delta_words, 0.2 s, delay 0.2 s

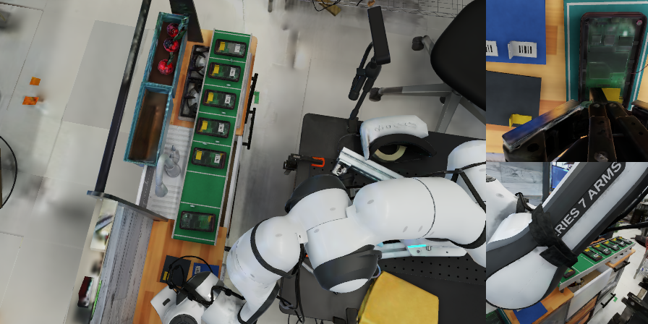R -194 1253 -144, -17 98 2, -7 1 -100, 1. Camera 1291, 0 97 25, 100 0 0

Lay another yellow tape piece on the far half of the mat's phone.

R right 1 away 1 tipaway 0 close 1
